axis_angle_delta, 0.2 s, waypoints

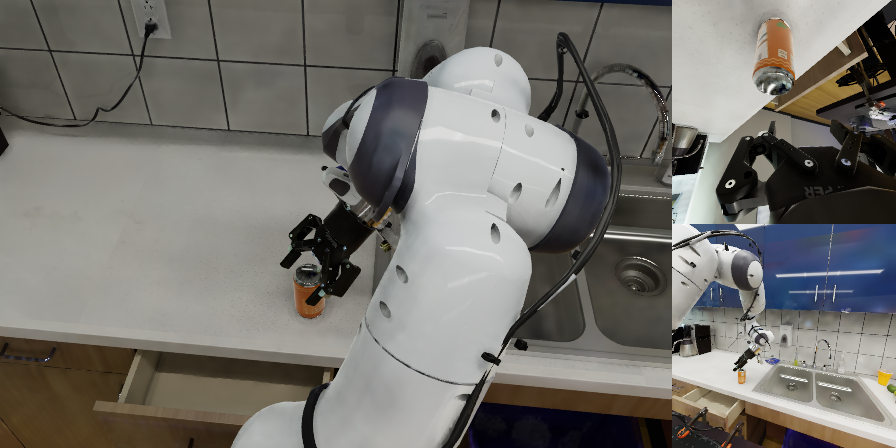R 452 124 335, -43 60 -67, -81 -58 -1, 86. Camera -197 -7 1177, 69 7 -72, 9 -100 0

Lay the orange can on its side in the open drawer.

position: 5.5 -5.5 0.0; rotation: 0.44 0.25 -0.86 19.4; gripper: 8.6
